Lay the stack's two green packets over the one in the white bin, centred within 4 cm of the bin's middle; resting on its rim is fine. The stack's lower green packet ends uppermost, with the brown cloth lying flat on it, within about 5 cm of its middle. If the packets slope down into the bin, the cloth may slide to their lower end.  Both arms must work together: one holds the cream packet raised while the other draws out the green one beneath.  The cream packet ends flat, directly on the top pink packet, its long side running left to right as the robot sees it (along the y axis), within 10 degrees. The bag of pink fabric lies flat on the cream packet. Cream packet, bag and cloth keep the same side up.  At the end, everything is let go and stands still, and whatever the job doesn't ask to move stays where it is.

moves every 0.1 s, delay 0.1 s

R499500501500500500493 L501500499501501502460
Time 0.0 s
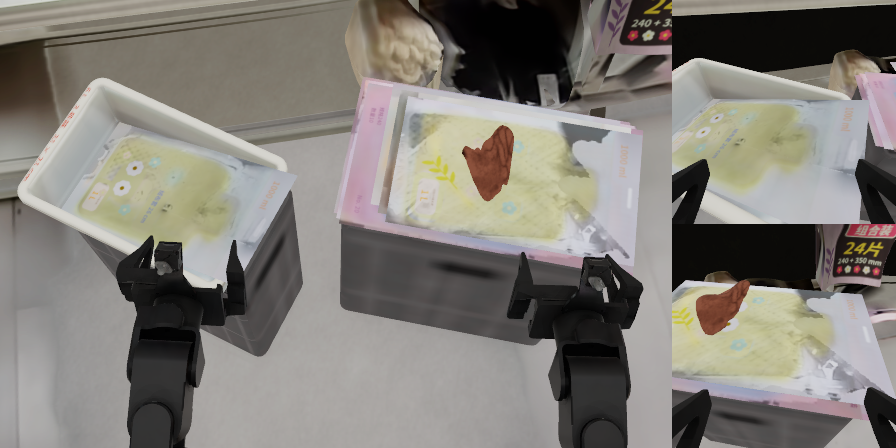C569 R568742336502537593600500498099e578739216 L455741339504535593600500495099e439739219

R498502501499500500492 L503501497502502505460
R497501503 L507502493505505510460
R496500505499500500500 L512504489506508513460
R494499507498500500500 L512509485505509516468
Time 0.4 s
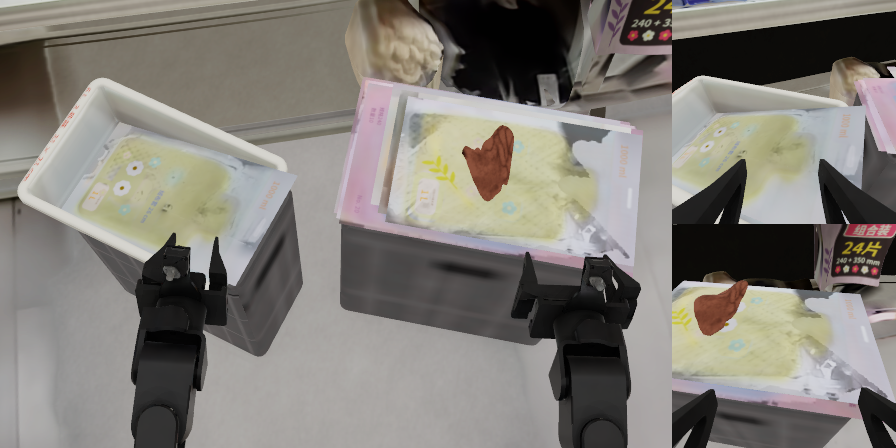C569 R569742336503537593600499497091e577739216 L457739338505529596599509492040e438738218

R491498509 L511507486507509517485
R487497511498500501500 L513507487507509516500
R484499512497500501500 L513508486506509516500
R482498514497500501500 L512509486506509516500
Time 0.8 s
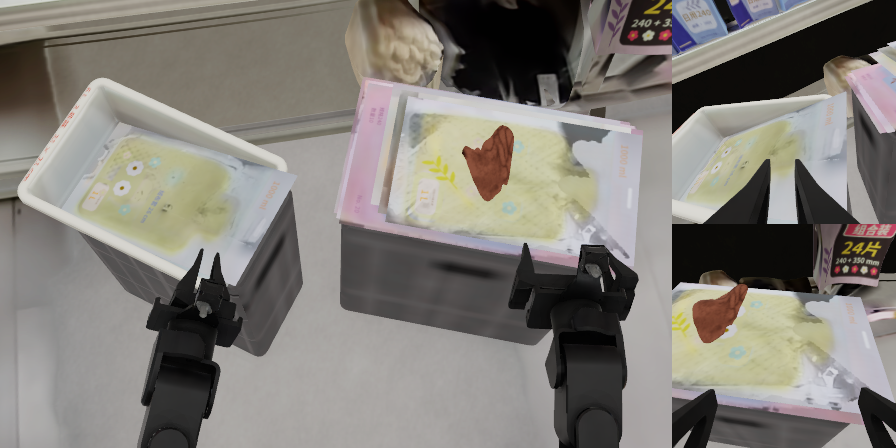C569 R567740339504539592600499496091e576739220 L461739334510518598593534484016e433737213

R482499515496501501500 L511510486506508516500
R482498516496501502500 L511512486505508516500
R480498516496500502500 L513513485505509516500
R481498516497500501500 L511512485506509516500
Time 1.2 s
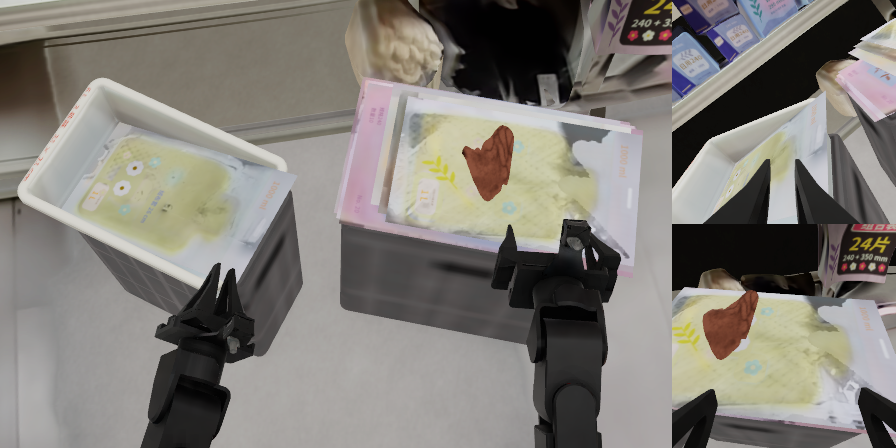C569 R562739344506544590600499494091e571740227 L466739329518509598580556480016e428735211

R481499516496500501500 L511512486506509516500
R480500516496500501500e494498524 L514513489505509517500
R480498516496500501500e497497525 L516513491506508516500
R480499515496499500500 L522514499506509516500
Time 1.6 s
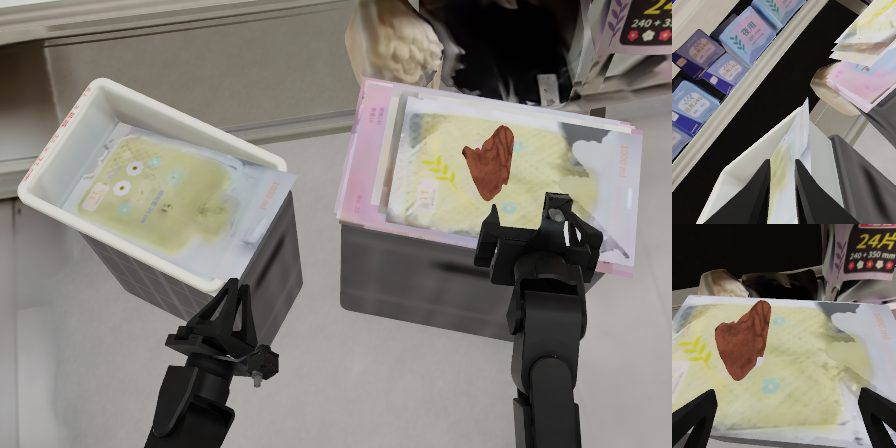C569 R557737350507548587600501492091e568739235 L471740325527502596562576481016e424733211

R485498516496500500500 L528517507506509516500
R482500514496500501500 L531514516506508515500
R482499514497500500500 L531512520506507513500
R486502510497499501500e502496517 L527510515504506509500
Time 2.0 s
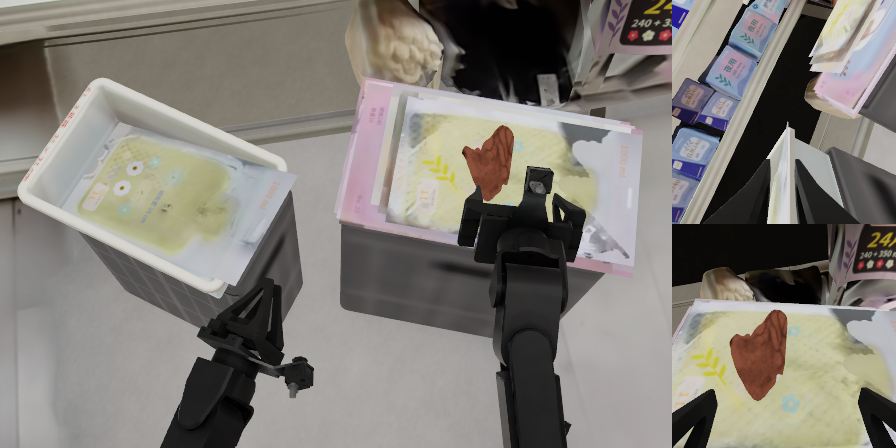C569 R553736355509552585600500490091e566738243 L481745328538499593541590484016e424734217

R488502510498499501500e506495517 L529513513503506509500
R488503511497498499500 L531513515505506512500
R497503510497500498500 L528511515504506509500
R497503510 L529510515504506509500
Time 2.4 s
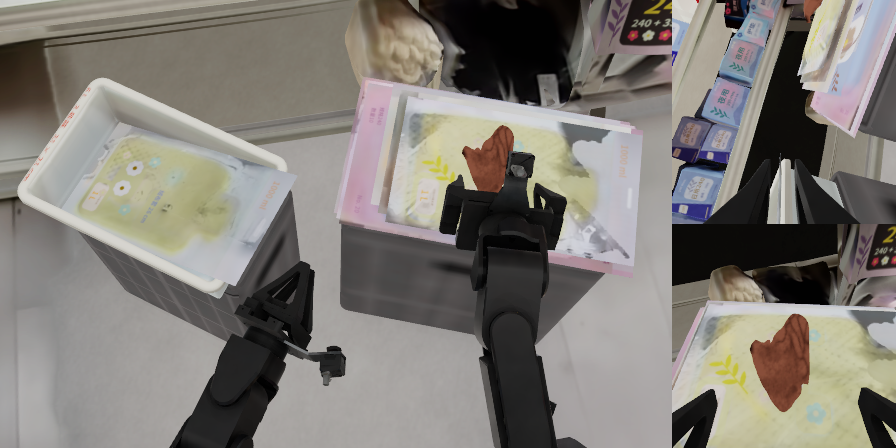C569 R548736358508554584599501490091e565737248 L491747334545498589526596489016e428735228

R494504510 L530513515506506512500
R494505508498500500500e507495513 L529512514504506509500
R496504508e510495513 L526511513502505508500
R495503508499498498500 L522510512503504508500
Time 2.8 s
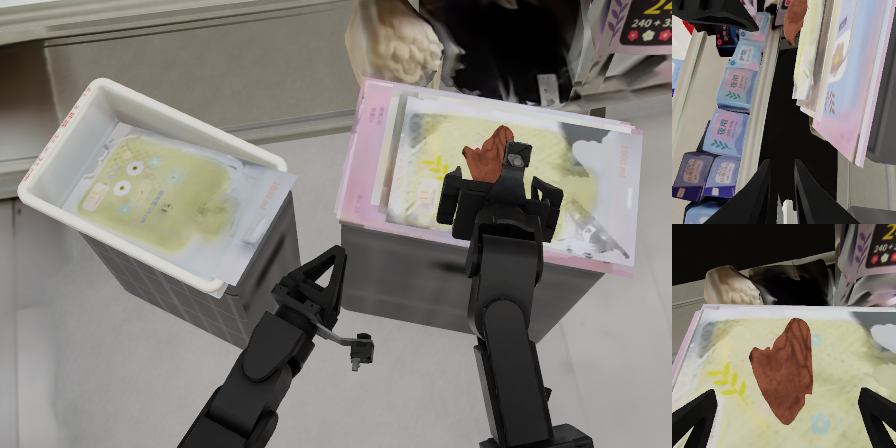C569 R546736361509555583599502489091e565736252 L502750340552498586512599495016e432736238

R502505507 L521509512503504506500
R502505506 L519508510502504506500
R502503504 L512507505500503504500
R502502504e509496507 L510506504
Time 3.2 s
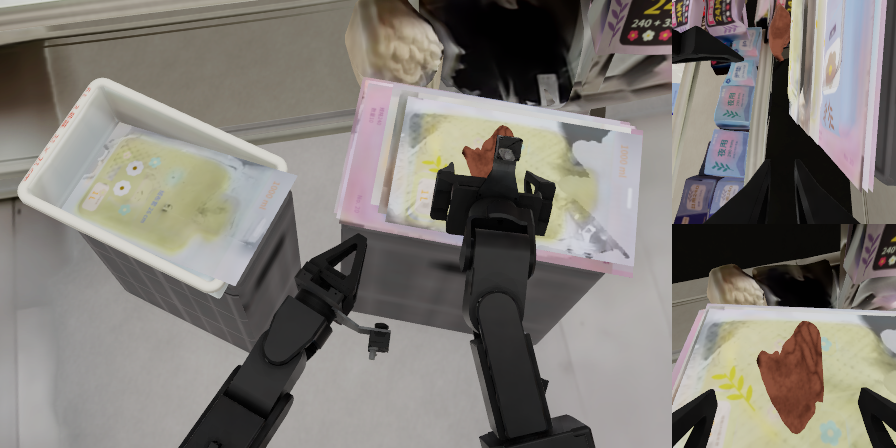C569 R546737363509555583599501489091e566735254 L508752344555499583504600499016e435736245

R502502504e510496507 L510505504500501501500
R502502504 L512504506
R501502503 L511503506501502502500
R500503502 L510504505
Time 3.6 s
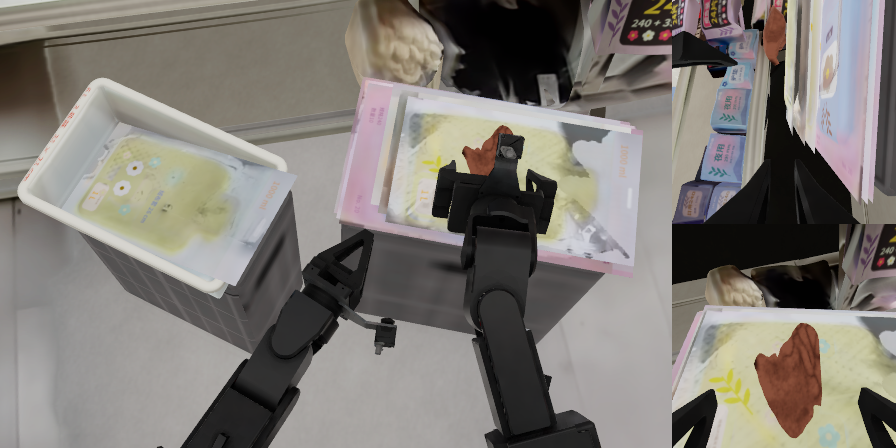C569 R546737363509555583599501489091e568734255 L510753346555499583503600499016e437735247

R500502503 L509504505
R501502503 L510504504
R501501502e507497504 L509502502
Re507498503 L506502500
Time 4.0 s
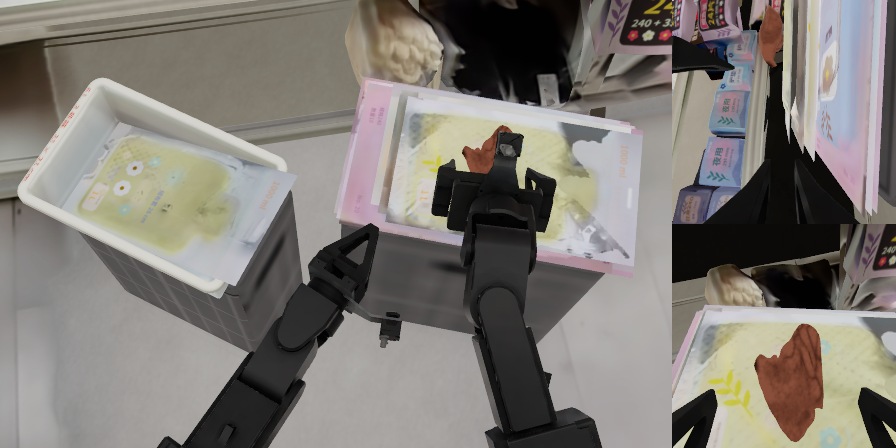C569 R546738364509556582599501489091e569734256 L511753349556499583502600500016e439735249

L505502499
L505502499
L505502499
L505502499
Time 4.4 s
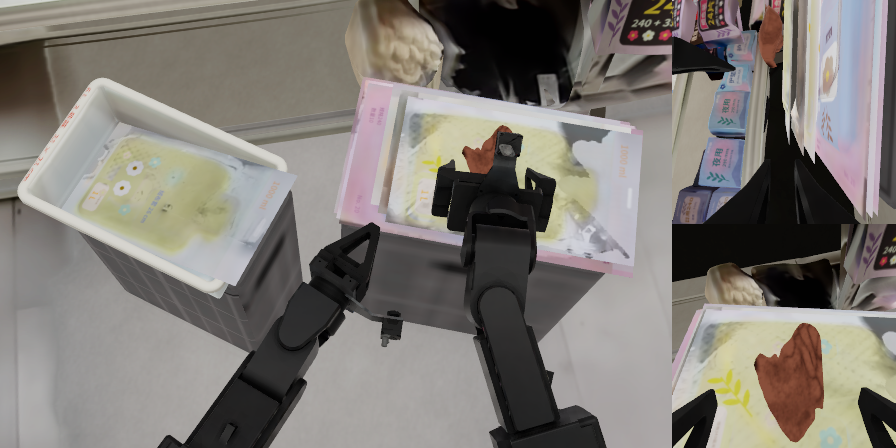C569 R546738364509556582599500489091e570734256 L512754349556499583502600500016e439735250

L504501500
L502500500
hold
hold
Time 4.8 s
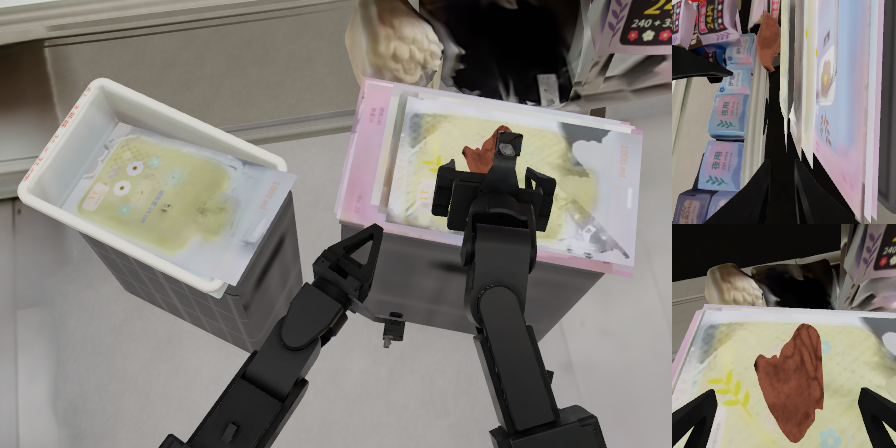C569 R546738364509556582599500489091e570733257 L513754348556500583501600500016e440735250

hold
R500503502 L502501502
R500506504 L505501504
R500514509499501501500 L511501510500501501500
R500519514 L514501513
R499522515 L514501516
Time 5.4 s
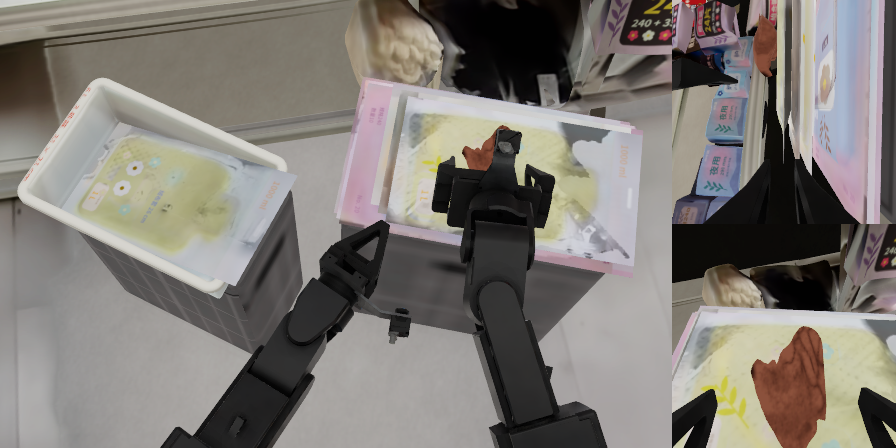C569 R547741367509555583599500489091e570733258 L516754351557500582501600500016e442735253

R501522514498502500500 L512503515
R498519510 L509505512
R494514508e498496509 L506504510
R493508504499500502483e500497506 L502503505
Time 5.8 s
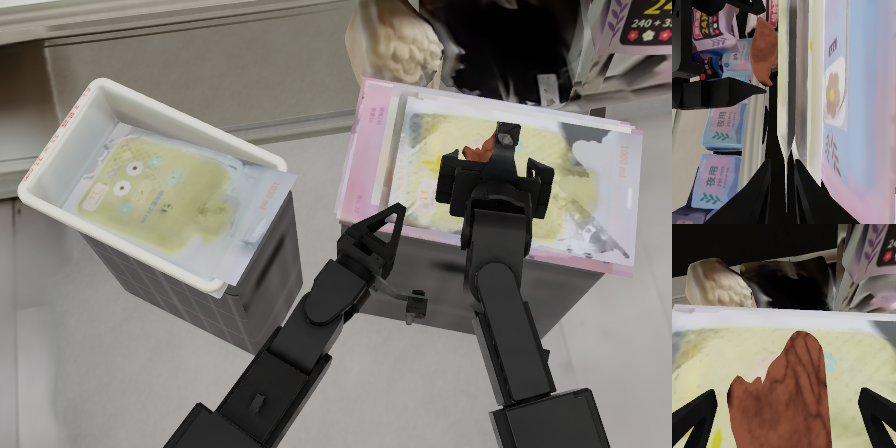C569 R549748372512556582599499486091e570731262 L521754356557499582501600500016e447733259

R495502502500499500483 L500502502
R496501499500499501493
R497501499
R497501499
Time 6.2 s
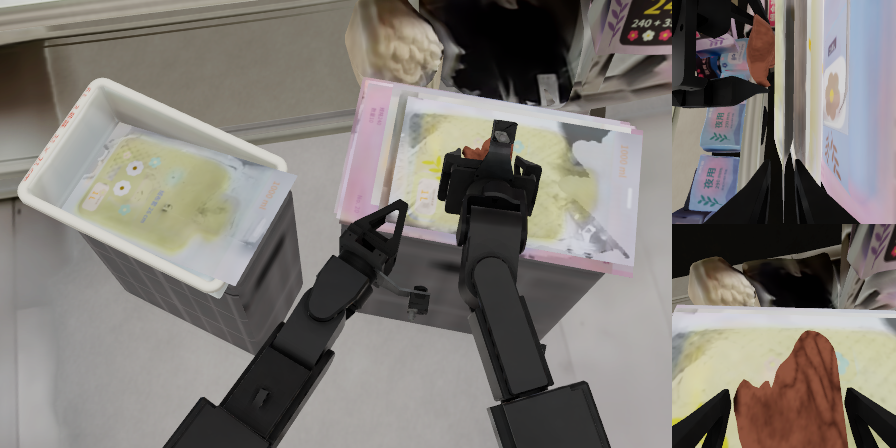C569 R548749373511556582599500487074e569731263 L521754357557500582500600500016e448733260

R497501499
R497501499
R498501499
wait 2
R499501499500500500476 L500501499500500500483
R499501499500500500476 L500501499500500500483
R500501499500500500489
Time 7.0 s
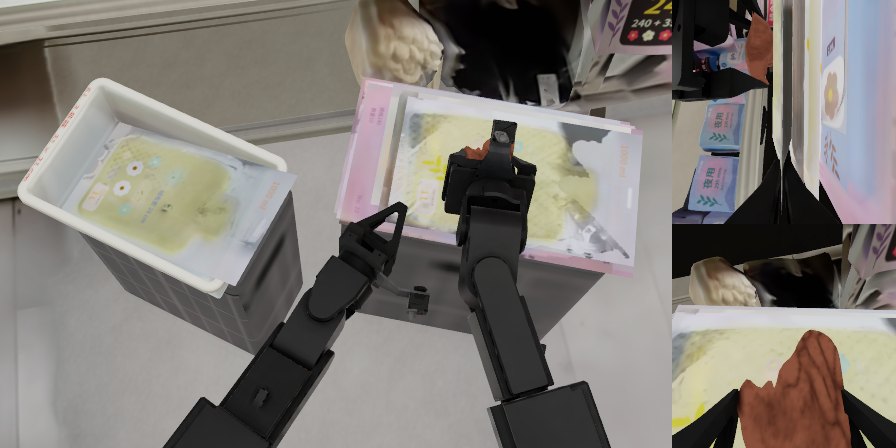C569 R547749373511556582599500487059e569731263 L521755357557500582500600500002e448733260

R500501499500500500494
R500500499500500500494
R500500500500500500494
R500494500500500500504 L500497500
R500488500 L500495500
R499472500 L500485500501500498498
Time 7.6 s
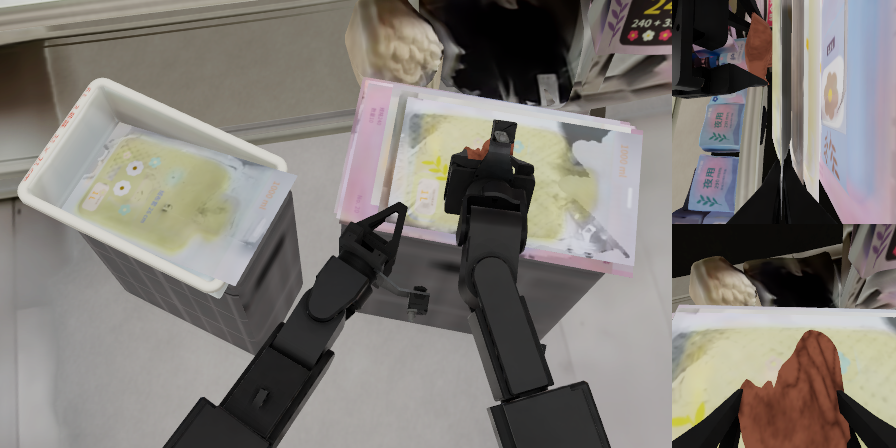C569 R547749373510557581599500487056e569731263 L521755357557500582500600500001e448733260

R499457501 L499476499
R500440505504500499500 L498463500502500497498
R503433508505500499500 L497452500504500497498
R505437508506500499500 L496449501505500497498
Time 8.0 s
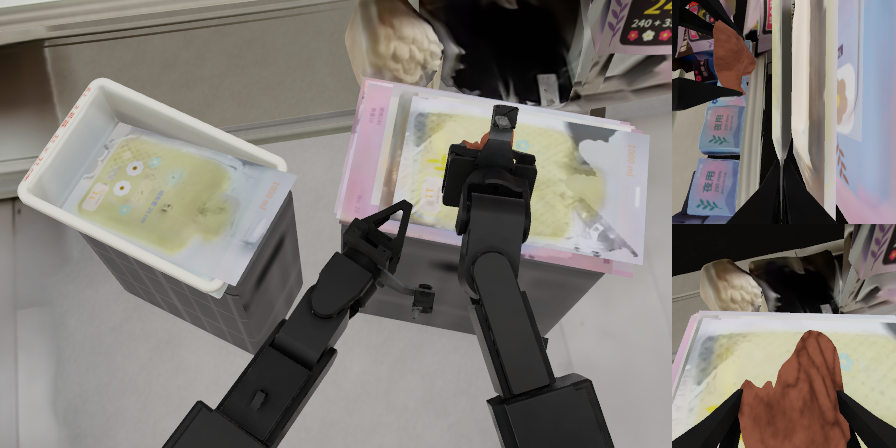C569 R545737371509561579599501488056e570729265 L522750357558503582500600496002e446733259

R506446505505500499500 L497450501505500497498
R505468503503500499500 L497464501505500497498
R505482504503501498500 L496477502504500497498
R505493502 L495488503
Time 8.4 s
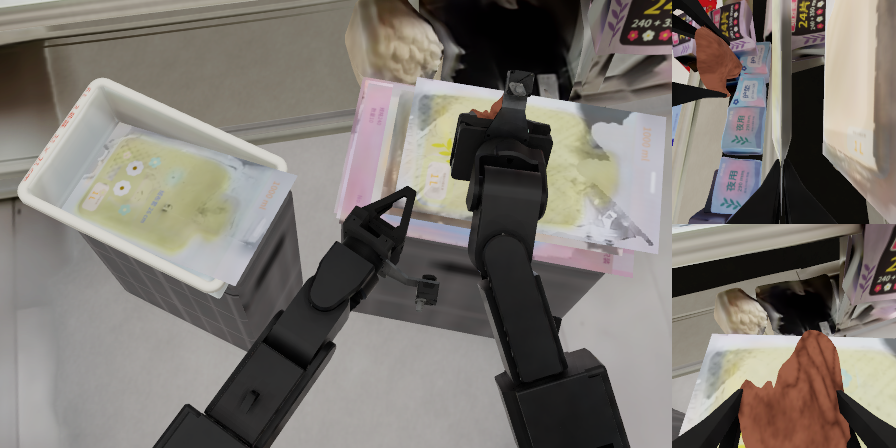C569 R546722373509558581599502488056e571726270 L522739356558500581502600499002e444733259

R504494502 L495489502
R504494502 L495488502
R504494502 L496488502
R504494502 L497490502
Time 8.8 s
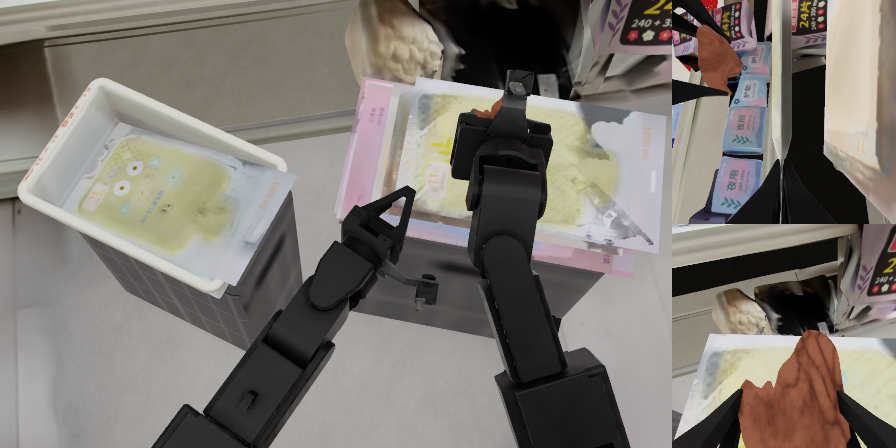C569 R546722372509558581599501488056e571726270 L522739356558500581502600498002e444733259

R503495502 L498493502
R501497501 L498495502
L498497503
L498497502
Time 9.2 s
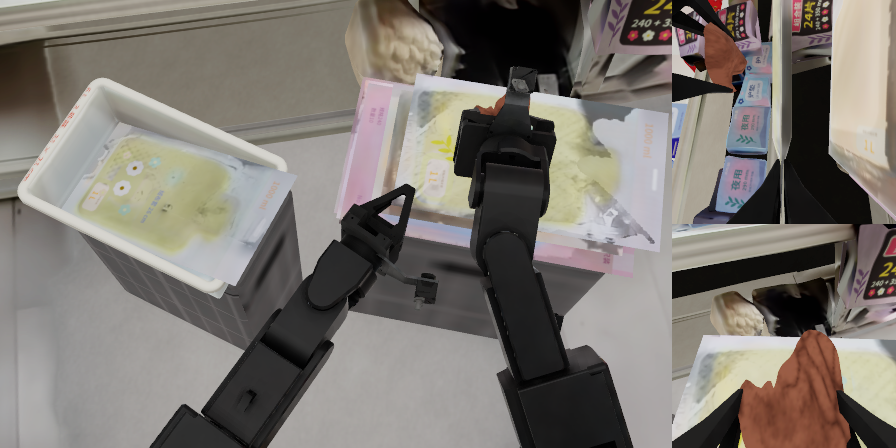C569 R547720373510557581599501487056e571726271 L522737356558499581503600500001e443733259

L499499502
hold
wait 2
L492500499
L484499498
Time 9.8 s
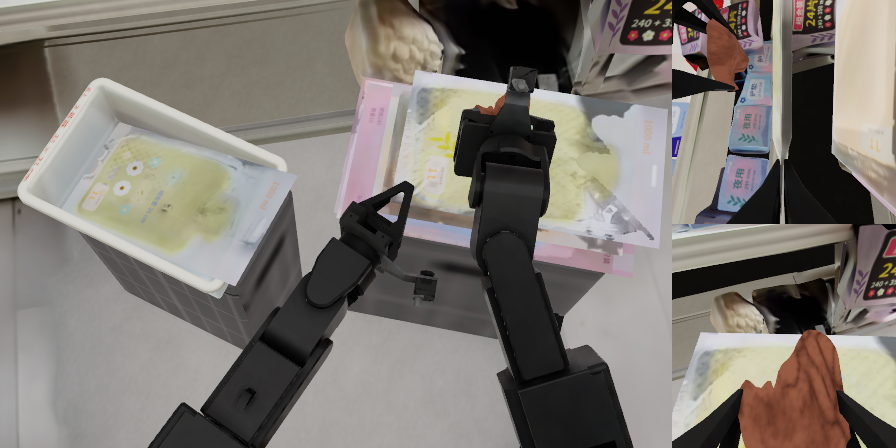C569 R547720373510557581599500487056e571726271 L521736356558498581503600500001e442733259

L471498497501498501498
L464498494500497501498
L464499492
L465500490499498500498
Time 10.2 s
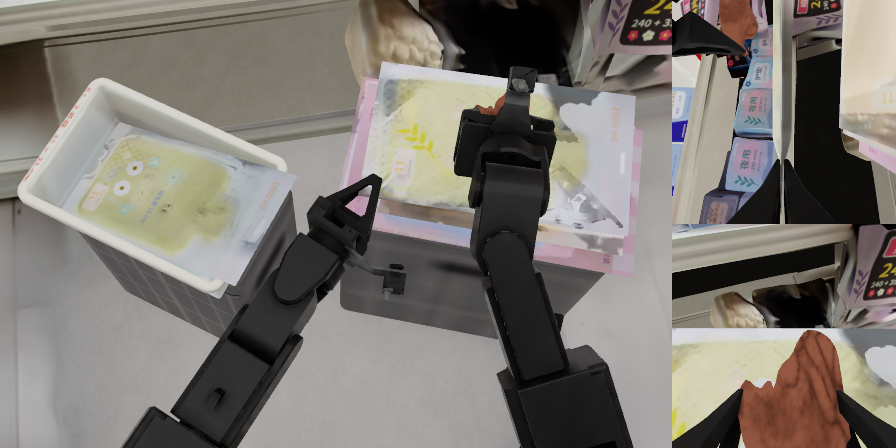C569 R547720373510557581599500487056e571726271 L510733357556497583503600501001e435732257

L465499492
L465498492500498500498
L475500494
R501501497 L475501493
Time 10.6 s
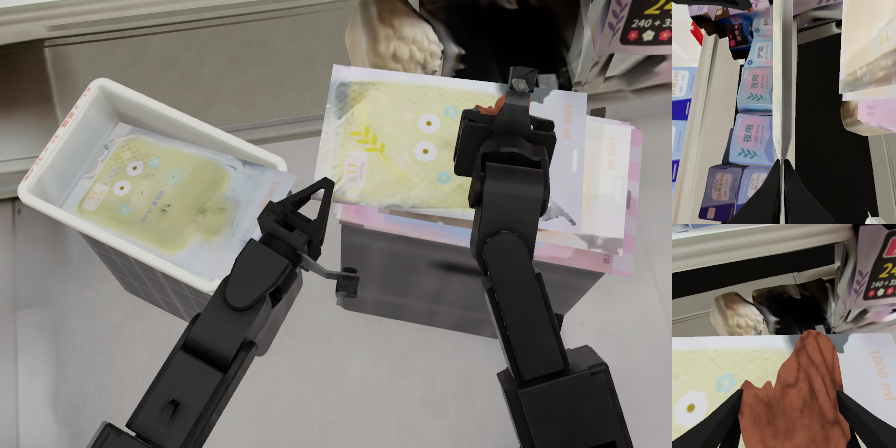C569 R547720373510557581599500487056e571726271 L495732356553498585502600501001e425730252

R501502495 L472501492500499499498
R502505493 L462501492
R503508493e507502494 L471505494499498501498
R504513489e509505490 L474504493499498501498
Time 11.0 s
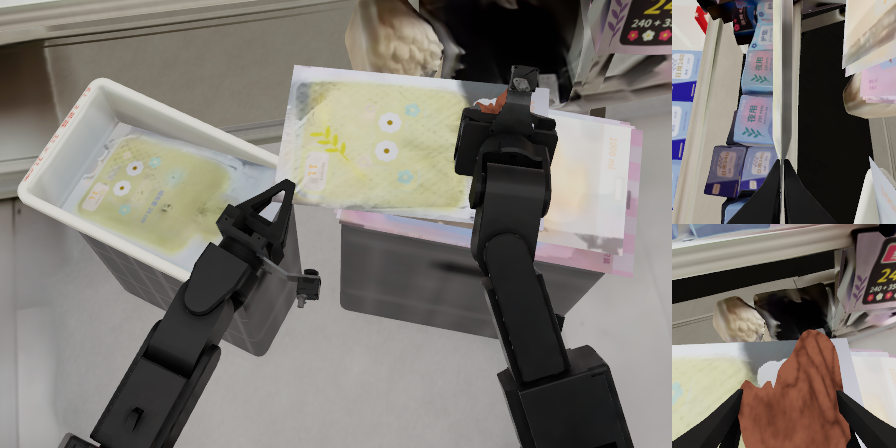C569 R547718373510555583599501487056e572726271 L483732355552497586503600502001e418728248

R504517485 L472503492
R503519481 L465502491500498501499
R502518484 L470505495499497502499
R503517484 L473505494
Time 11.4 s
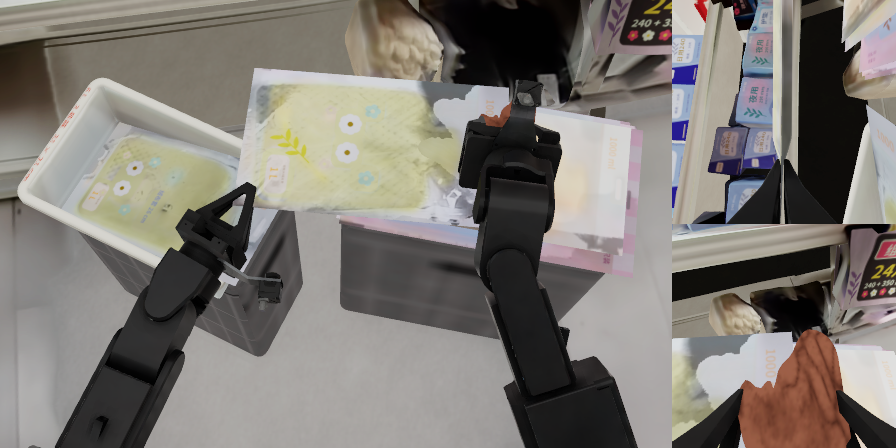C569 R548720369511555583599500487056e574727268 L471732354549497587502600502001e412726244

R504517481 L472504492499499500499
R505521476 L461506493499497501499
R504519481 L469506494499497501499
R504517482 L472509494498498501499
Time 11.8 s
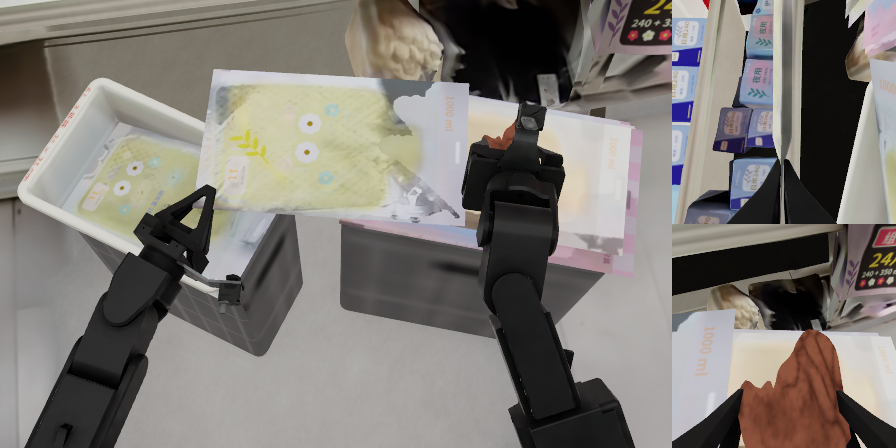C569 R549723363511556582599500487056e576730262 L460730352548496588503600503001e406723240

R504516480 L469510493497498500499
R505520476 L458511494497496502499
R503519481 L466511495498497502499
R503516482 L469512495498498502499
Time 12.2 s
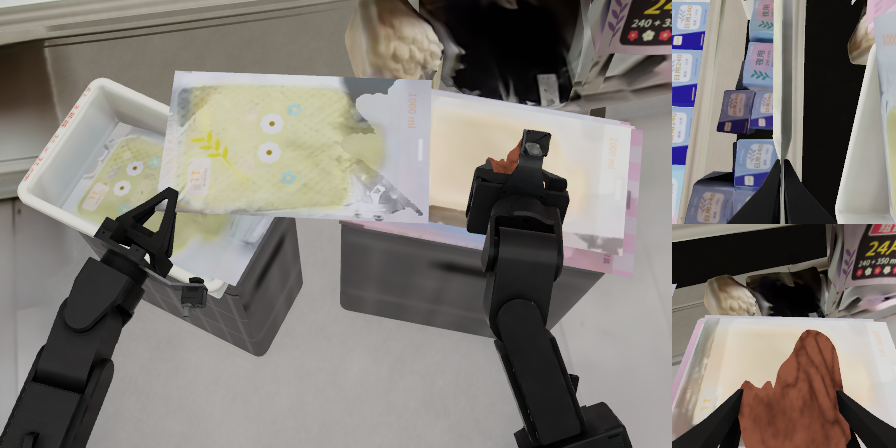C569 R550726358511556582599501487055e577732257 L450729351546495589504600503001e401720237

R504515480 L466513494497498501499
R506519476 L456512493497496501499
R504518481 L464512496497496502499
R503515482 L468513495497497502499
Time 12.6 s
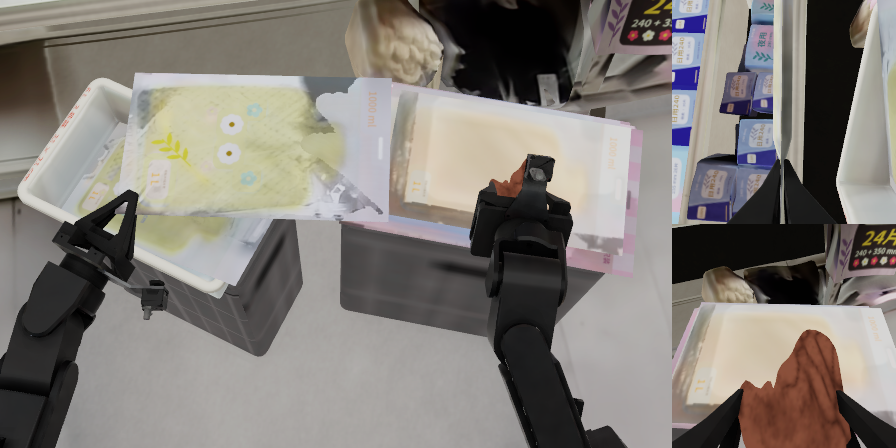C569 R552729353510556582599500487055e579734251 L438729350545495589504600504001e397717234

R504515480 L466512493497498500499
R506519475 L456511493497496501499
R505518480 L463512495497496502499
R504516481 L466513494497496502499
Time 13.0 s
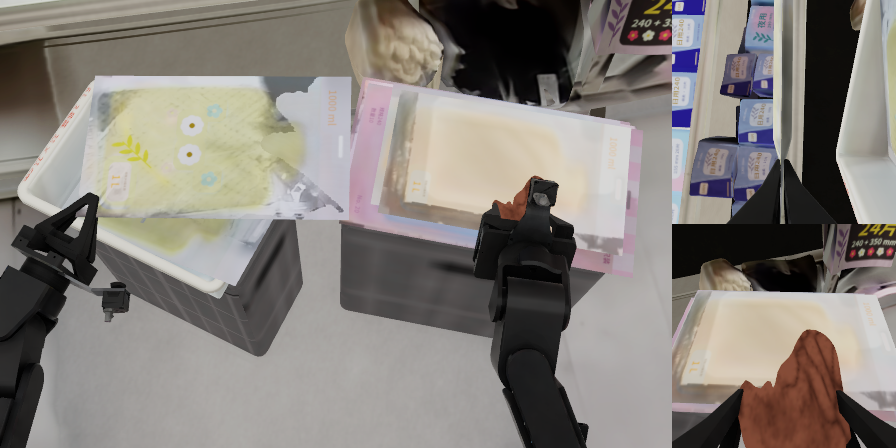C569 R553733346511556582599500487055e581735244 L425730349542495591503600504001e393713232

R505515479 L465513493497497501499
R506520474 L457513493497497501499
R505517481 L465513495497496501499
R505516479 L470522495497496501499
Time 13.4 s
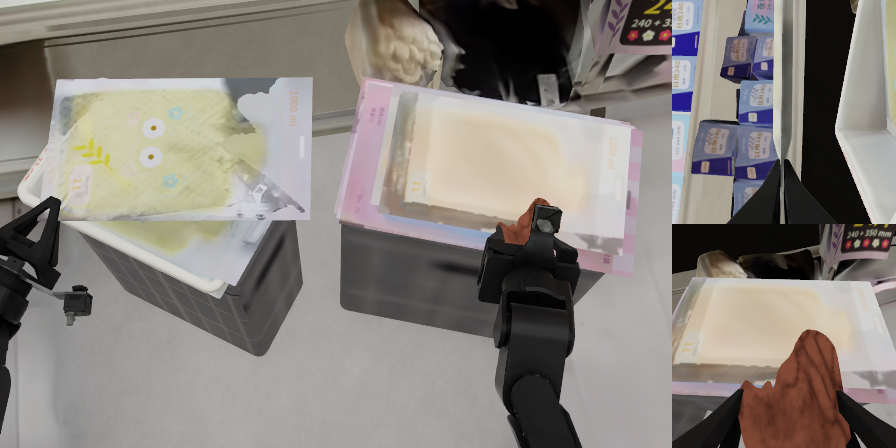C569 R554735341511555583599500487055e582736238 L415730348541495591503600504001e391711231

R507517473 L472528493497498500499
R506520474 L474528495496496500499
R505519477497500501500 L482530497497496500499
R504512482 L494528499
